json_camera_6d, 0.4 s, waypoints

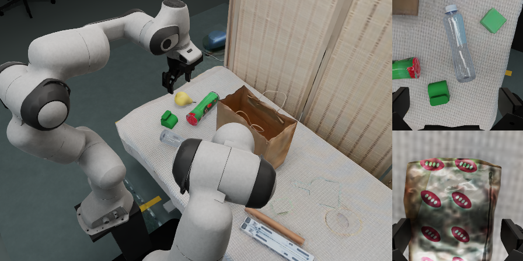R 110 222 1290, 0 65 76, -74 52 -44, 85. L -63 -170 1175, 1 64 77, -67 57 -47, 85. Camera 1170, 0 -64 -77
{"right": {"position": [0.110, 0.222, 1.290], "rotation": [0.677, 0.561, -0.476, -0.736, 0.518, -0.436], "gripper": 0.085}, "left": {"position": [-0.063, -0.170, 1.175], "rotation": [0.743, 0.510, -0.434, -0.670, 0.571, -0.475], "gripper": 0.085}}

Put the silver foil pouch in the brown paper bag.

{"right": {"position": [0.110, 0.223, 1.292], "rotation": [0.678, 0.562, -0.474, -0.735, 0.518, -0.437], "gripper": 0.085}, "left": {"position": [-0.063, -0.169, 1.175], "rotation": [0.741, 0.513, -0.434, -0.672, 0.573, -0.469], "gripper": 0.085}}
